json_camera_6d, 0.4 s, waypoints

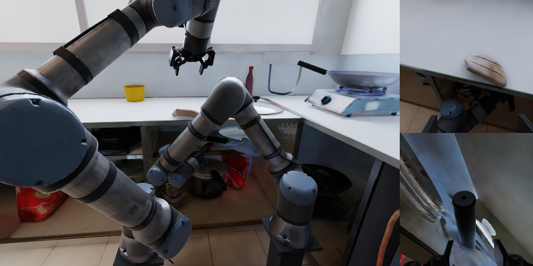R 58 74 1133, 54 -46 70, 34 -64 -68, 49. L -41 -215 727, -22 51 83, 94 -12 32, 88. Camera 935, 0 -94 -35
{"right": {"position": [0.058, 0.074, 1.133], "rotation": [-0.767, -0.612, 0.193, 0.342, -0.644, -0.684], "gripper": 0.049}, "left": {"position": [-0.041, -0.215, 0.727], "rotation": [-0.263, -0.854, 0.448, 0.939, -0.120, 0.322], "gripper": 0.088}}

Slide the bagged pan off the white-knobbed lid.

{"right": {"position": [0.050, 0.071, 1.155], "rotation": [-0.772, -0.599, 0.215, 0.281, -0.624, -0.729], "gripper": 0.049}, "left": {"position": [-0.041, -0.215, 0.727], "rotation": [-0.263, -0.854, 0.449, 0.939, -0.120, 0.321], "gripper": 0.088}}
